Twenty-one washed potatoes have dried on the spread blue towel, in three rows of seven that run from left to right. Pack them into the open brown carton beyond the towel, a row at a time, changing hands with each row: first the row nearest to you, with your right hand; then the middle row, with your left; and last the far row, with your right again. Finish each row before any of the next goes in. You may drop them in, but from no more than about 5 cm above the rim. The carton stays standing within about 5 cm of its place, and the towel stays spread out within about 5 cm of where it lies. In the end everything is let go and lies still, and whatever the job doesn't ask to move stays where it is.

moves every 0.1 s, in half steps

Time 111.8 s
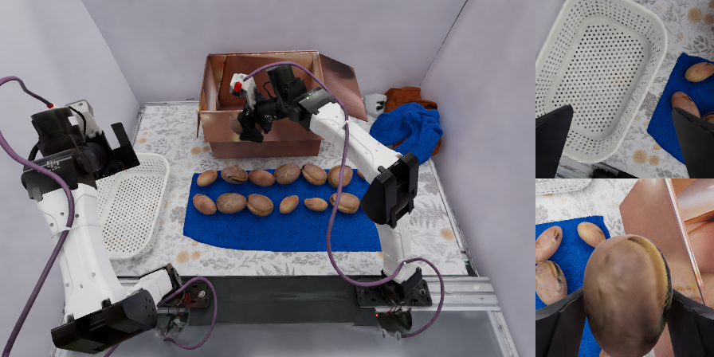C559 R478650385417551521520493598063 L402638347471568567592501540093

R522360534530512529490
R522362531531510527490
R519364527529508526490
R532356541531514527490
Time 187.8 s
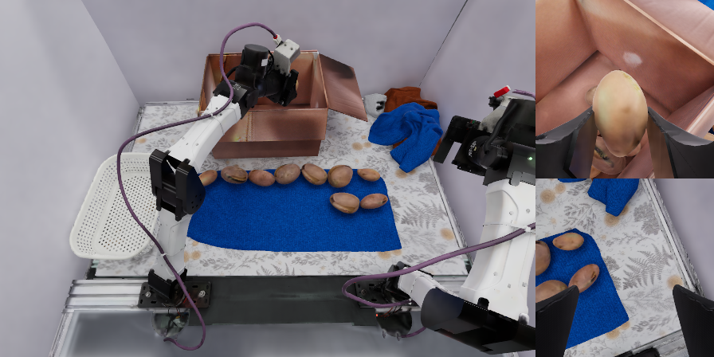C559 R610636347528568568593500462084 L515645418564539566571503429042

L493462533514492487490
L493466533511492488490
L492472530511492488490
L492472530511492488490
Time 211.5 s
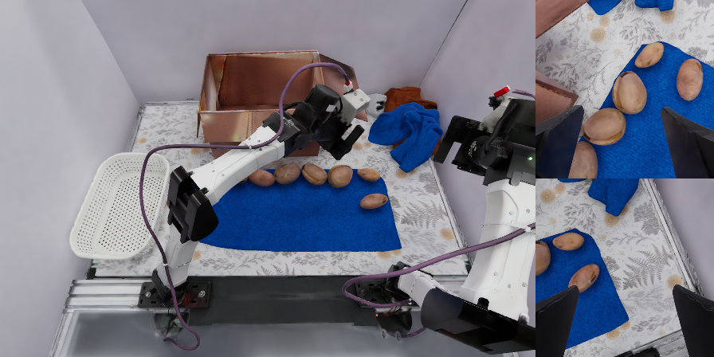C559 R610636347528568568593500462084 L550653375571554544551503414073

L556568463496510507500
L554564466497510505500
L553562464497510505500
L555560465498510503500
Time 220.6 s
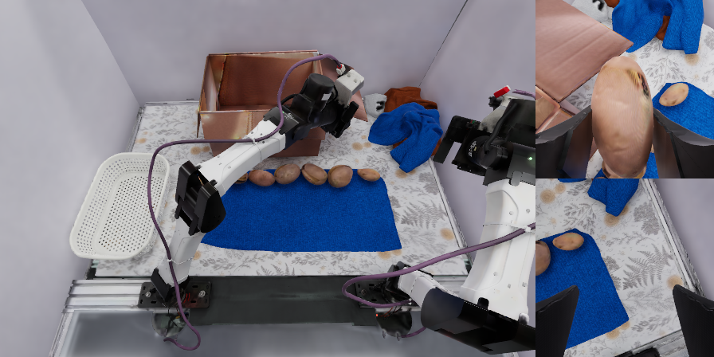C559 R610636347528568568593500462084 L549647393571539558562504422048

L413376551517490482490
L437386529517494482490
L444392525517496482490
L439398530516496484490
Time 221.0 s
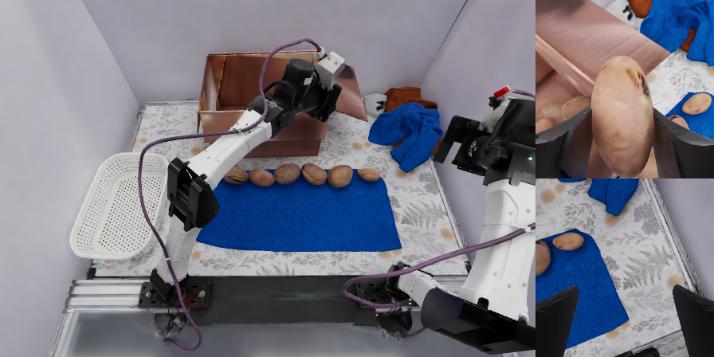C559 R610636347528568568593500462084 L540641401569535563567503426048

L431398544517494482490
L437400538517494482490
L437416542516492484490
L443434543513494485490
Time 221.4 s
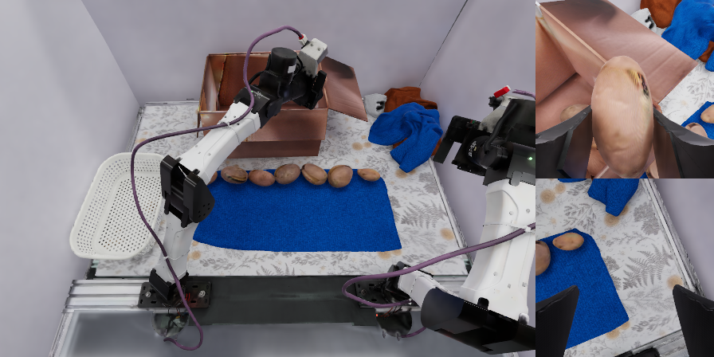C559 R610636347528568568593500462084 L531637410566532568571503430048

L443438548513492485490
L441458554511492485490
L448478555507490488490
L460498549505492491490
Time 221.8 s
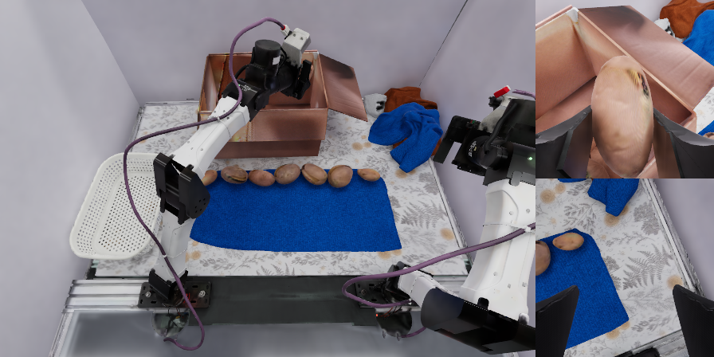C559 R610636347528568568593500462084 L521634418562528573576502435048

L476508537501496494490
L487518527
L490516522500500496490
L489510519502500497490
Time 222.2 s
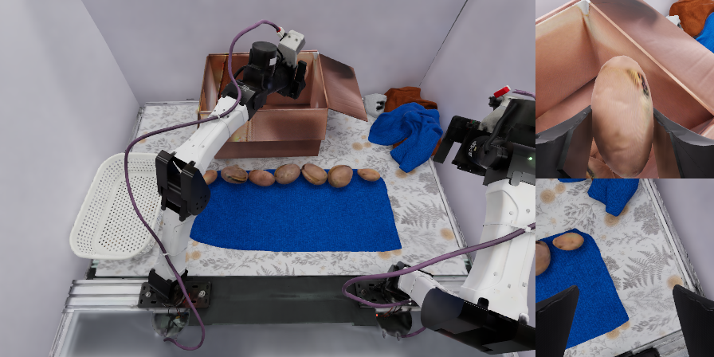C559 R610636347528568568593500462084 L519638421560529574577500437048

L488510516502498497490
L488516516
L489520515499498497490
L488520516
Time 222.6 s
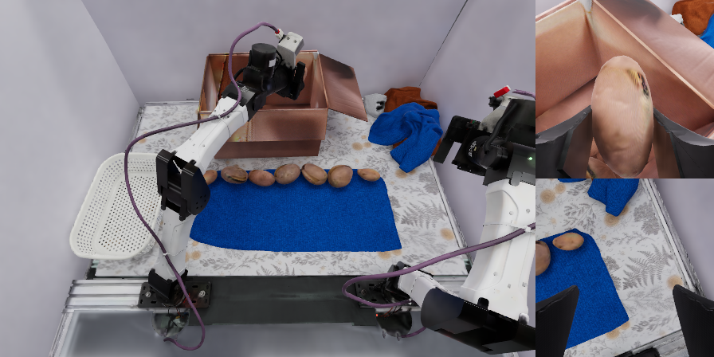C559 R610636347528568568593500462084 L519640422560529575578500437048

L487516518499498497490
L487514518
L489512515501498498522
L491506511501500498522
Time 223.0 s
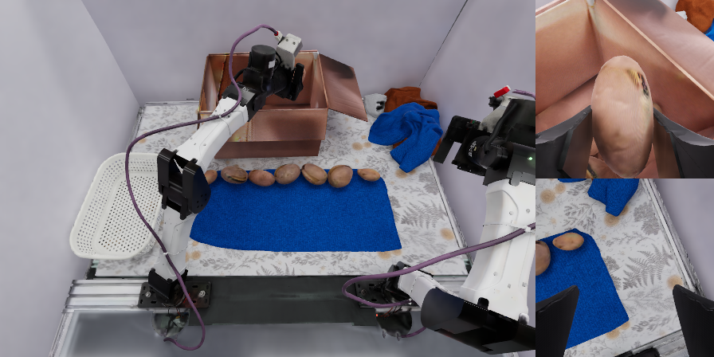C559 R610636347528568568593500462084 L518642424559530575578500438058

L492498507501500498521
L490504506
L491506504
L491506504
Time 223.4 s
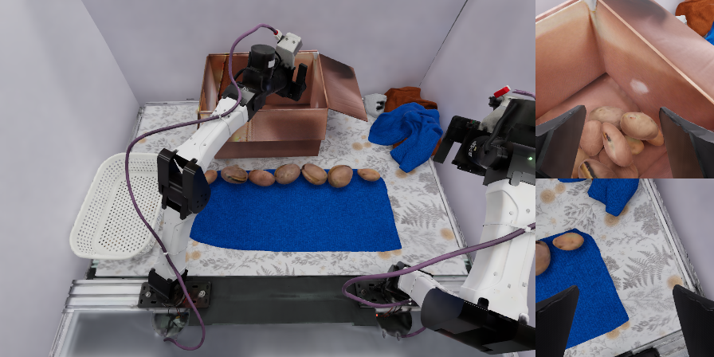C559 R610636347528568568593500462084 L518642424559529575579500438069

L491506504
L495506501
L498506499
L502506497
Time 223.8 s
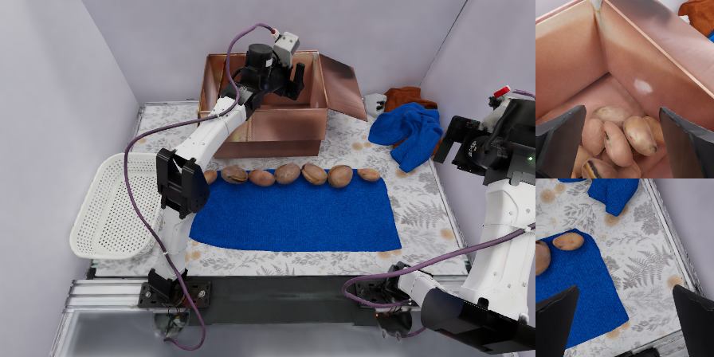C559 R610636347528568568593500462084 L517642425559529575579500438069

L504506498
L504506498
L501506498
L501506498
L501506498
L501506498
L501506498
L501506498
L501506498
L501506498
L501506498
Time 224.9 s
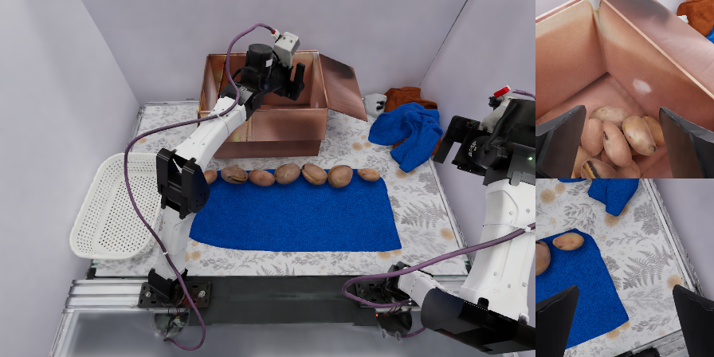C559 R610636347528568568593500462084 L517642425559529575579499438069

L501504498
hold
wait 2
R492512509496488500491 L474496485495494501500
R486524520492478498491 L447492472489488503500
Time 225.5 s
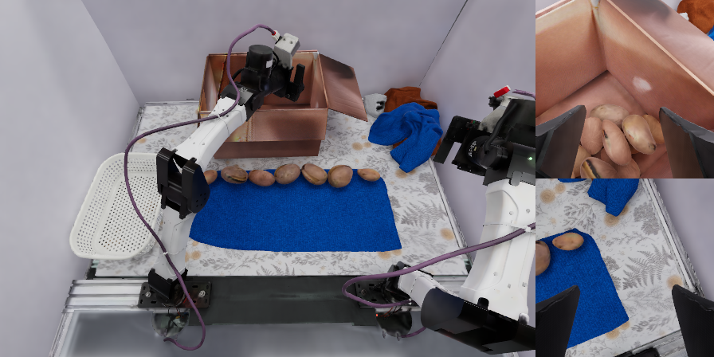C559 R610637347527568568593500463080 L517645424559532574579498438069

R484530523489472498493 L433484464487486502500
R480538530488466497500 L413446459493480500500
R477540533488462497500 L400410457499476497500
R474540533488460497500 L393406453501474498500
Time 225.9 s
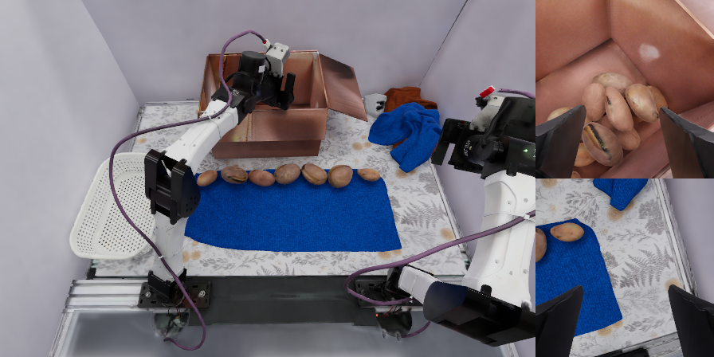C559 R609641350520572566597497474076 L507648418553541574582495444069

R471540534489458498500 L391420449498474499500
R469542533489456498500 L394442448495474501500
R469542533490456497500 L395460449492474502500
R469542533490456497500 L398468448491474504500
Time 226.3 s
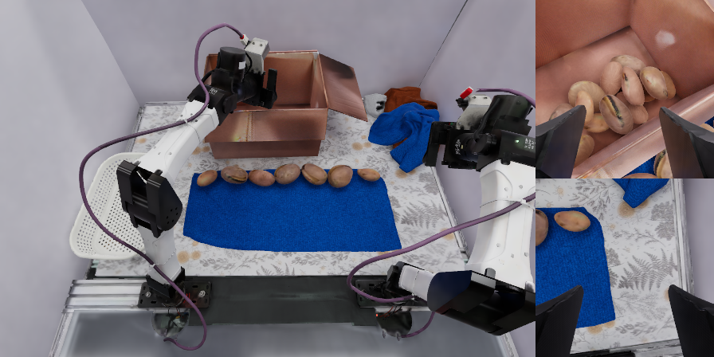C559 R607646354510576565599495491076 L494642411546544577588493452069

R469542533492456498500 L397468446492474502500
R468544532491456499500 L398464444492474502500
R469546530491456499500 L397464443495474501500
R466546531491454499500 L399464442495474501500
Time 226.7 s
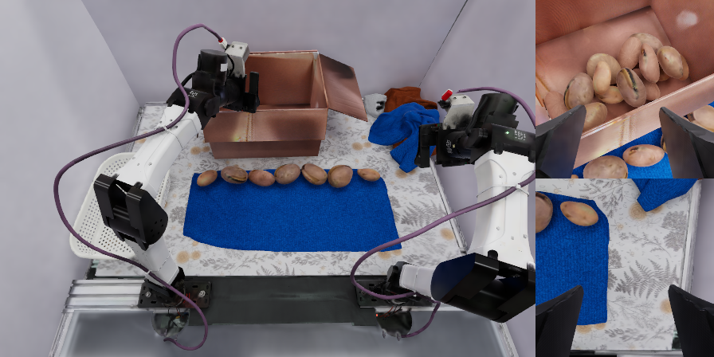C559 R604652359500579561599493509076 L481641404537550578592492462069

R467544529491456499500 L400470441494474503500
R465546528491454499500 L402474442494474503500
R463546527493454500500 L400478441494474503500
R464546526493456500500 L403482440494474503500
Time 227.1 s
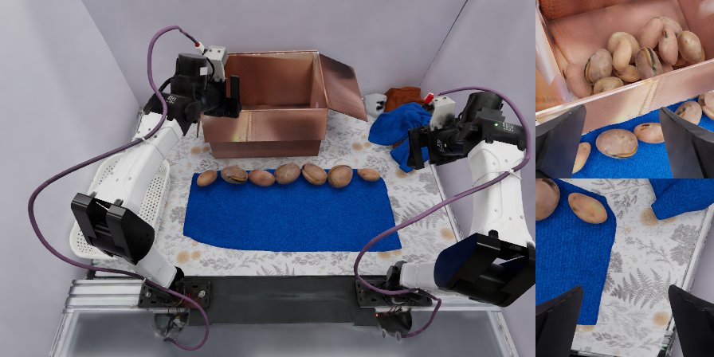C559 R602657363491582557596493527076 L468639396528554579596491472069

R464546526493456500500 L404482438494474503500
R464548523492454502500 L405482436494474503500
R464548523492456502500 L407484437494474503500
R464548523492454502500 L405486436493474505500
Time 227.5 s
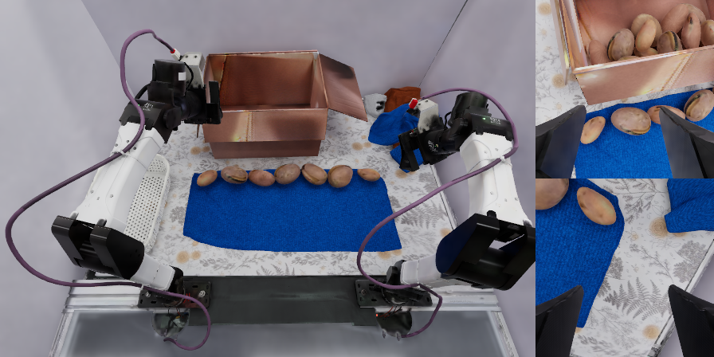C559 R599664367482585550590493543076 L455638388519558579598491483069

R462546522494454503500 L406490435494474506500
R462542522494454503500 L409492434494474506500
R462540522496456502500 L410494432494474506500
R462538522496456502500 L410492432495474504500
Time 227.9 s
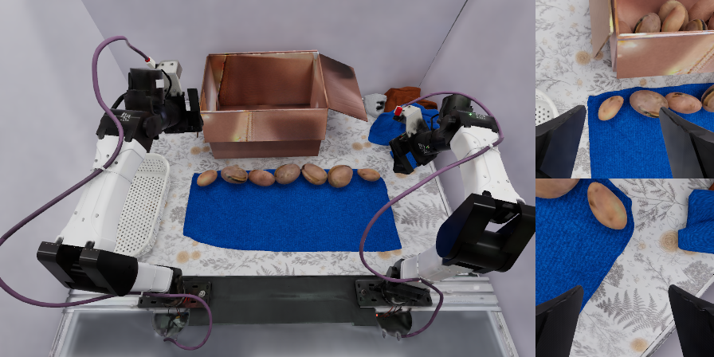C559 R596672370474587542580495559076 L443637380509561579599492494069

R462534522498456503500 L413494434494474506500
R464536523498456503500 L414498430493474505500
R463534525497454505500 L416498429493474505500
R463532525499456506500 L416500429492474507500
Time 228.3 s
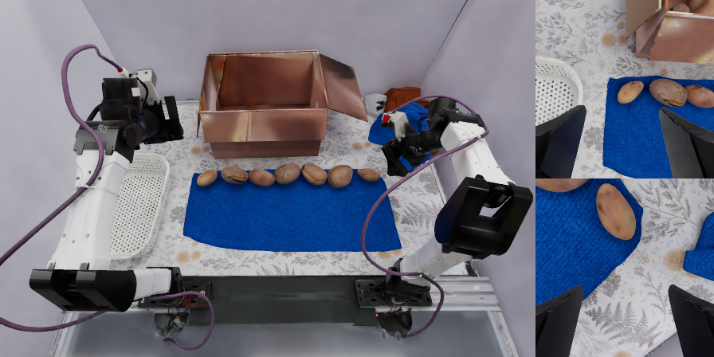C559 R593679373469589533568497573076 L431637371499563578599492507069

R462532522499454506500 L417500427492474507500
R462536515497454505500 L420502426493474508500
R460534514497456505500 L420504426492476509500
R459538511494456506500 L423504426492476509500
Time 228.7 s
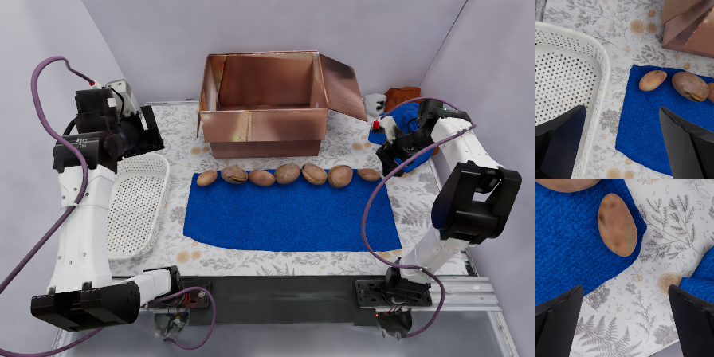C559 R591686377464590526554497584076 L419638362488565575597493521069

R461536508493458508500 L429500431492478509500
R463532504493460508500 L438504439492482509500
R466524499493466508500 L453504450493486508500
R469510494495476509500 L461504455493490508500
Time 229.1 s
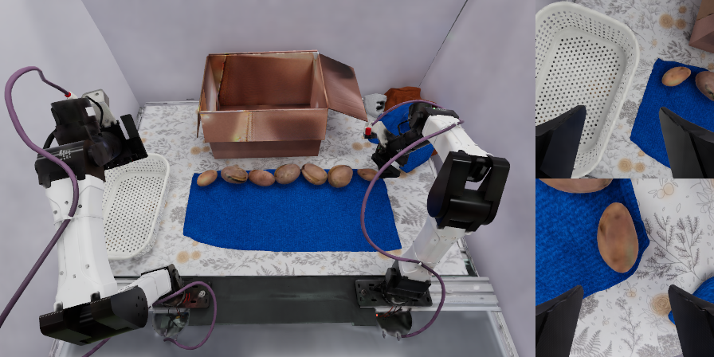C559 R589692379462590519540498592076 L409638354479567571595496532069

R473500491495484509500 L469502461494492506500
R475494491497490510500 L472500465494492506500
R475494491494492510500 L478500469496494507500
R476494489494494510500 L482500471497496505500
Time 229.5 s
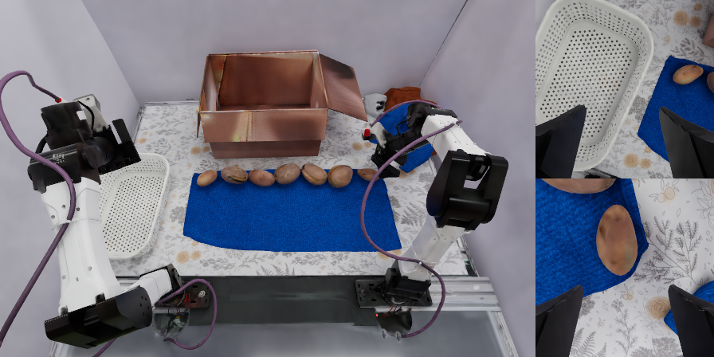C559 R588692380461590518537497593076 L405639351475568569593497537069

R476494489494494510500 L483498474497496505500
R479498488495494509500 L481498473497496505500
R483500490494496506500 L484498475497496505500
R490500494 L487496479
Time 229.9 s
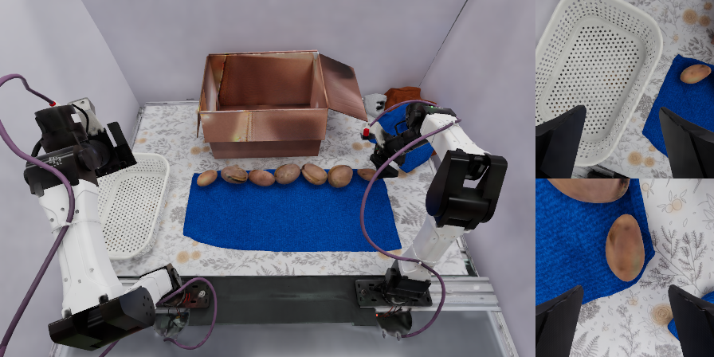C559 R585691378457589515535501594076 L403639348472569567592499540069

R497500498 L494496483
L496496486
L498496487
L498496487
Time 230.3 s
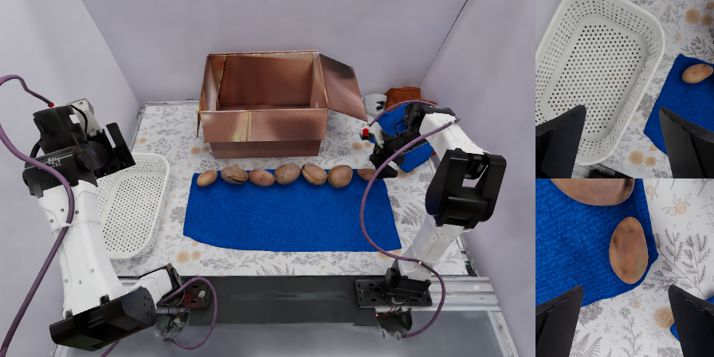C559 R585691378457589514534502594076 L402639348471569567592499540069

R503500502 L498496487
L499496490
L499498495
hold
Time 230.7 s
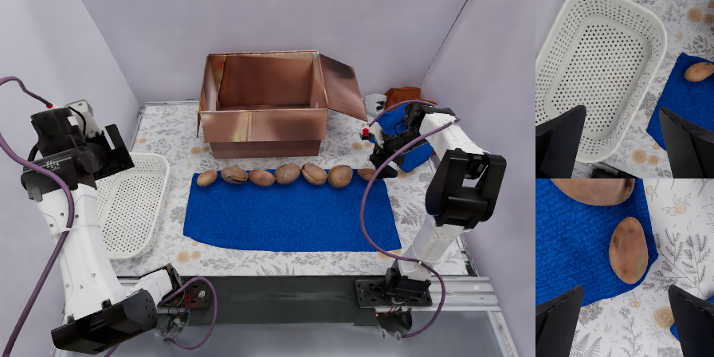C559 R585691378457589514534502594076 L402638346471568567592500540069

hold
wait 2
R498524503
R493548508
R488568509
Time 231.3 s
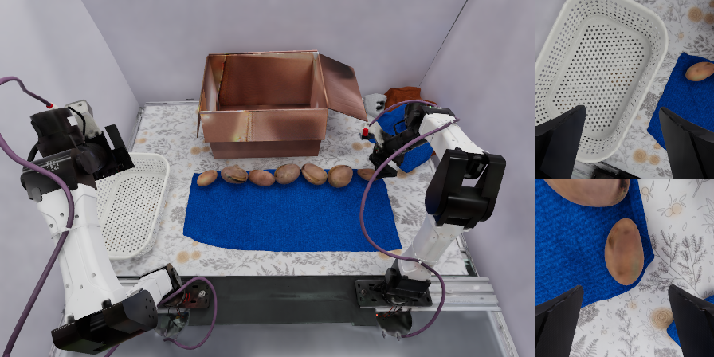C559 R585693379457589515534500594076 L402638346471568567592501540069

R482584503
R481580501
R485570503
R489556503
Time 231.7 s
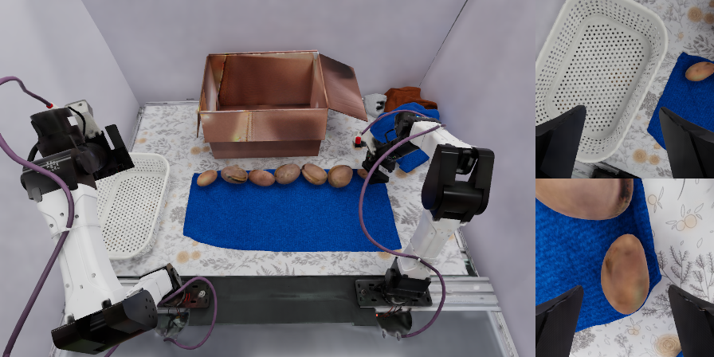C559 R583703380456589514534502594076 L402638346471568567592501539069

R490548501
R492536498
R494526494
R498520492
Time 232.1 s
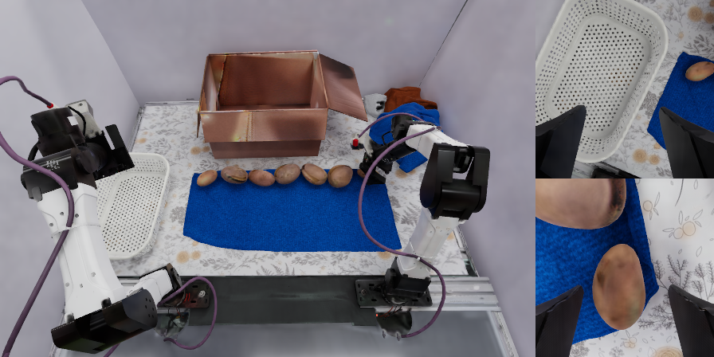C559 R582706381456589516534500594076 L402638346471568567592501539069

R497518489
R496518486496502500460
R497518485496502500460
R496516486496502500460
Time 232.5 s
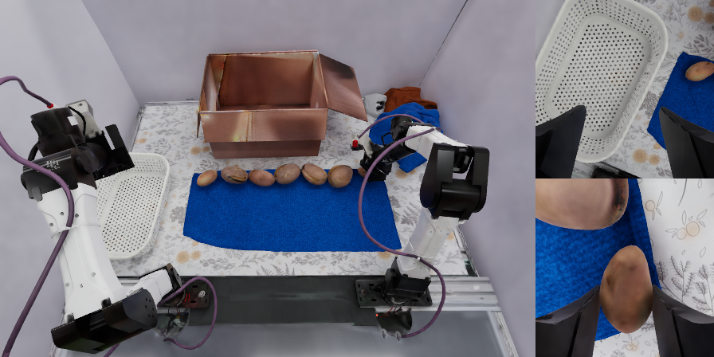C559 R582707381456589515534501594042 L402638346471568567592501539069

R498510492498500499460
R498508492498500499460
R498508492498500499460
R494486494499504502490
R490462497502508504490
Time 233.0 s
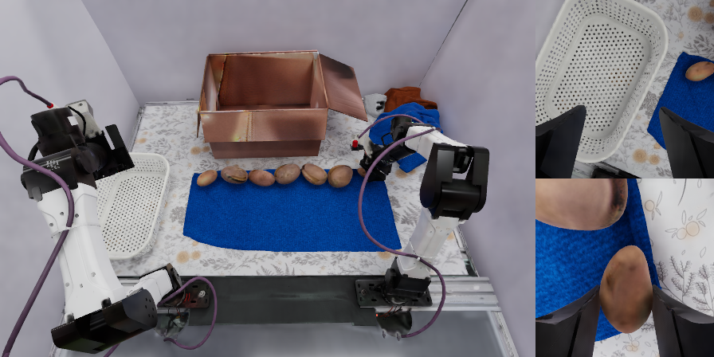C559 R582707381456589516535501594042 L402638346471568567592501539069

R482422503507512508490
R472384509512516511490
R459346520519518515490
R464362526520514514490
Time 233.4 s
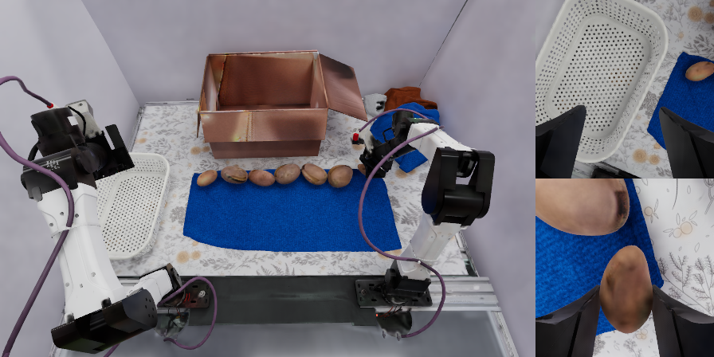C559 R579698381456587520542500591042 L402638346471568567592501539069

R459352532523516516490
R452354528520516518490
R442340529520520521490
R453362526520514518490
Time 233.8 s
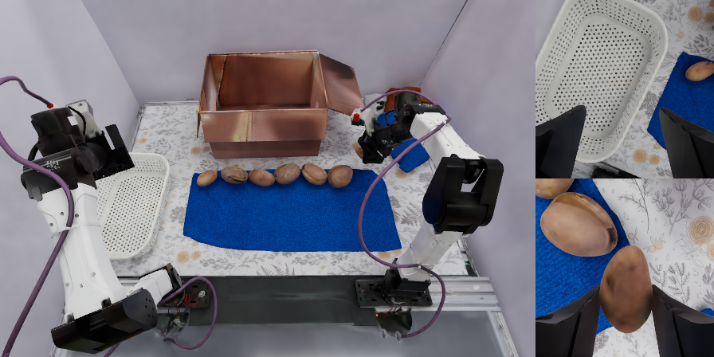C559 R573682386453583530549496587042 L402638346471568567592501539069

R447354527523514520490
R446352526522516522490
R433340536526520524490
R445364528523514520490
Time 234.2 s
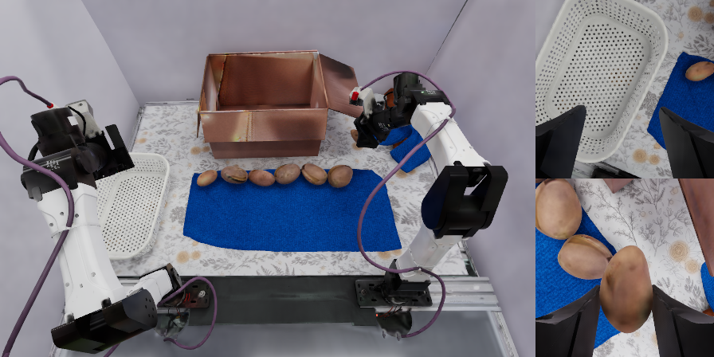C559 R566667390450578539556494583042 L402638346471568567592501539069

R442358529525514521490
R439354539527518522490
R425340554532520525490
R440372544526516519490
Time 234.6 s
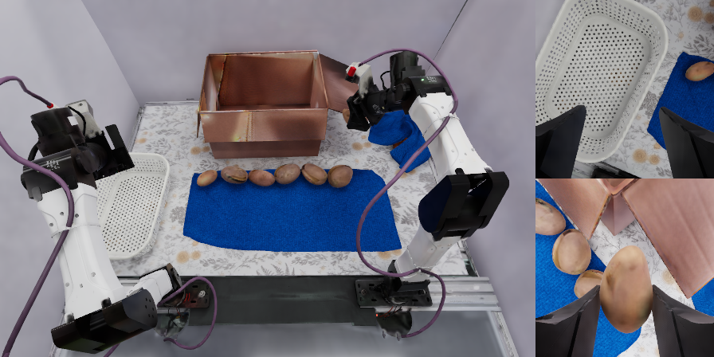C559 R556650395446569548561493579042 L402638346471568567592501539069

R439390555526518519490
R440404569523524520490
R433412581524526518490
R424412583528524520490
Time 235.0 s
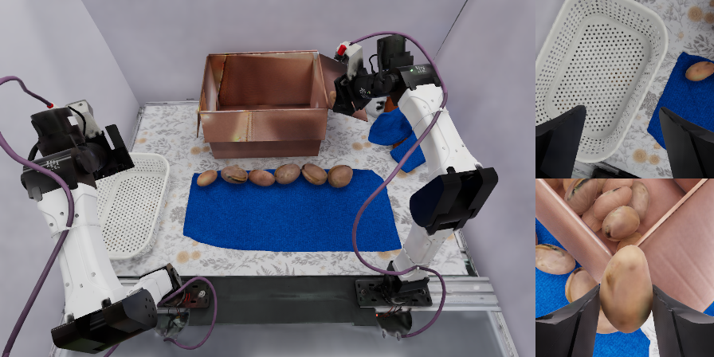C559 R545642402445562555567495574042 L402638346471568567592501539069

R429416579528524519490
R436430579526524519490
R439440583526524519490
R441450579524522518490
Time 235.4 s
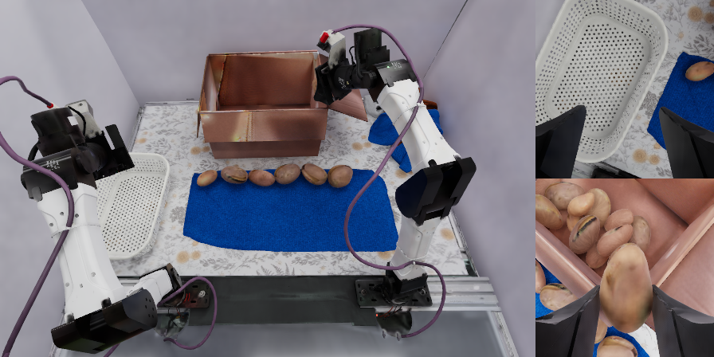C559 R533641410445557561573497568042 L402638346471568567592501539069

R441462575523522516490
R447464569523520516490
R454460561524518514490
R467452553524516514490
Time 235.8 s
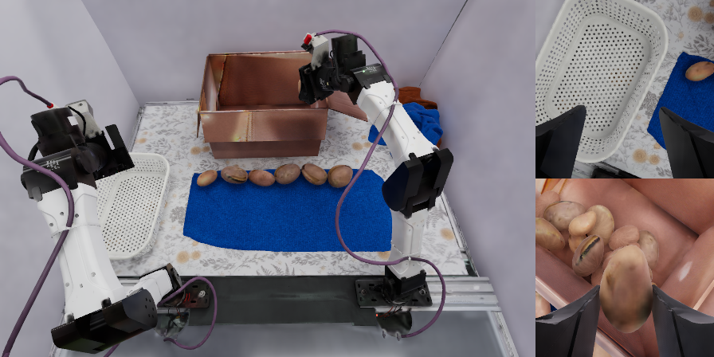C559 R524646416447556563577501564042 L402638346471568567592501539069

R476444551527516513490
R479442545527514513490
R481440542526512510490
R482446540525510509490
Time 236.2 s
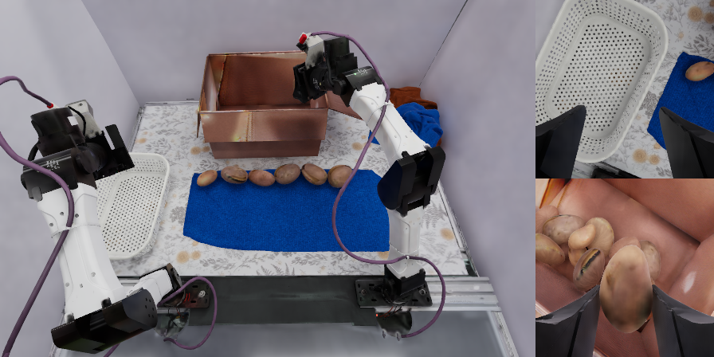C559 R521648419448554567579502561042 L402638346471568567592501539069

R484450537523508508490
R486448536523508508490
R487442534525508509490
R486440533525508509490
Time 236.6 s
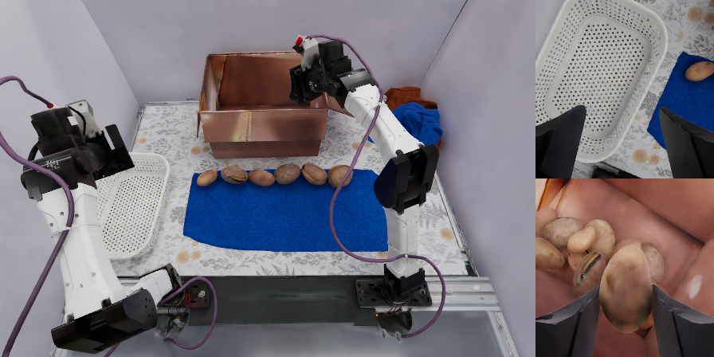C559 R519650420449554567580503559042 L402638346471568567592501539069

R487438531525508509490
R492438530523506508521
R496436528523506508521
R498434527524506507521
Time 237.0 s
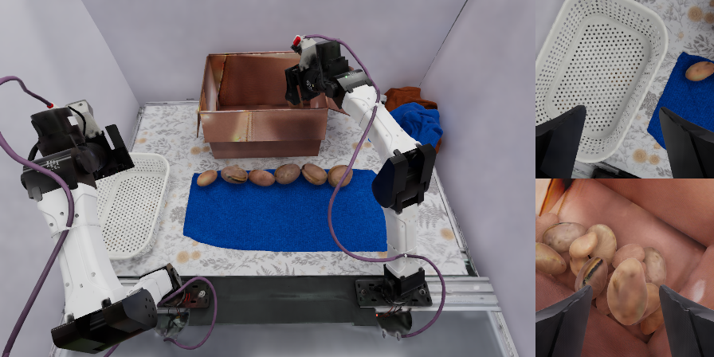C559 R517650421448552568581503559061 L402638346471568567592501539069

R500436523522506506500
R501440522520506505500
R501446519518504505500
R500464512512504503500
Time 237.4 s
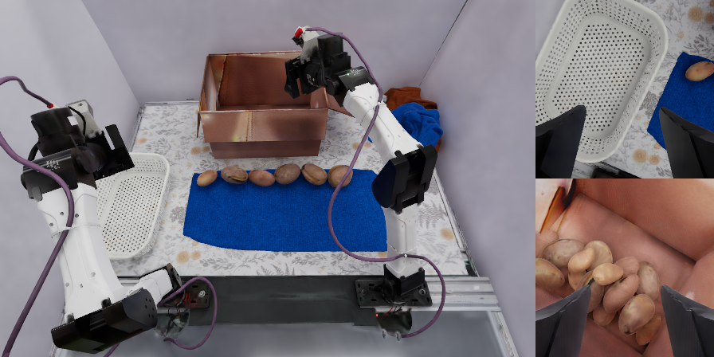C559 R517643424448545573582500558062 L402638346471568567592501539069

R502488504
hold
hold
R500502496
